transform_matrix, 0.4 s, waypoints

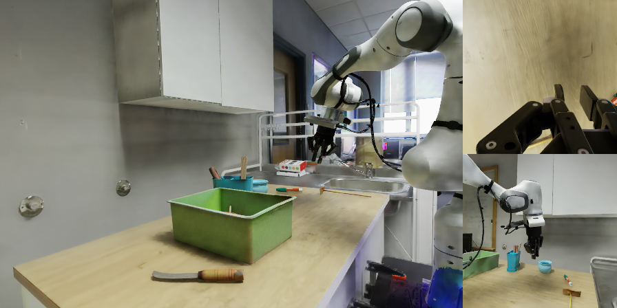R 445 -340 183, 30 4 -95, 94 -19 29, 25. Camera 75 786 292, 59 -81 -6, -81 -59 -4
matrix: 0.171 0.939 0.298 0.445 0.981 -0.191 0.041 -0.340 0.096 0.286 -0.954 0.183; gripper: 0.025

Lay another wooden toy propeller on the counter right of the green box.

matrix: -0.382 0.897 0.224 0.468 0.915 0.333 0.227 -0.273 0.129 0.291 -0.948 0.210
